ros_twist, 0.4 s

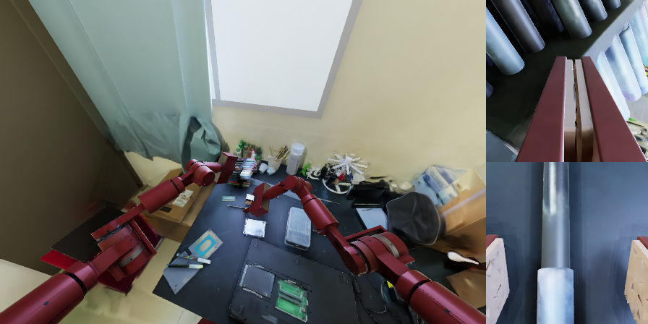R 571 -15 17, 13 60 -79, 98 -21 0, 41. L 720 34 137, 59 -54 -59, 43 -41 81, 0. Base. Camera 128 0 707, 75 1 -66, 1 -100 0

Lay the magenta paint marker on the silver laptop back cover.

right_twist: {linear: {x: 0.001, y: 0.001, z: 0.004}, angular: {x: 0.00, y: -0.01, z: 0.00}}
right_gripper: {position: 0.021}
left_twist: {linear: {x: 0.000, y: 0.000, z: 0.000}, angular: {x: 0.00, y: 0.00, z: 0.00}}
left_gripper: {position: 0.000}
cmd_vel: {linear: {x: 0.000, y: 0.000}, angular: {z: 0.000}}
